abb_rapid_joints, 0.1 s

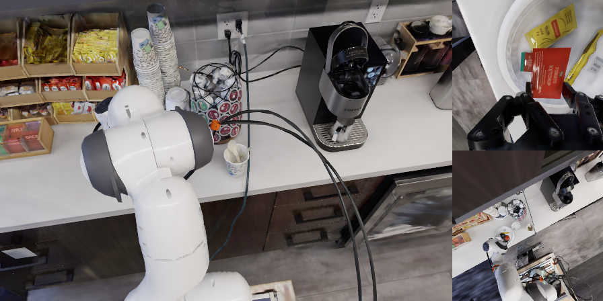R joints 4 23 12 -124 -28 138 133, 526 117 61, -2 -23 -97, 100 -10 0, 47. Camera -147 -64 1078, 58 -6 -81, -12 -99 -1
MoveAbsJ [3.9,23.1,12.2,-123.7,-27.8,138.4,133.0], vmax, fine, tool0;
g_MoveTo 46.6;

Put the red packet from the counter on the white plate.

MoveAbsJ [5.6,26.8,11.3,-120.5,-28.4,137.3,138.1], vmax, fine, tool0;
g_MoveTo 7.2;
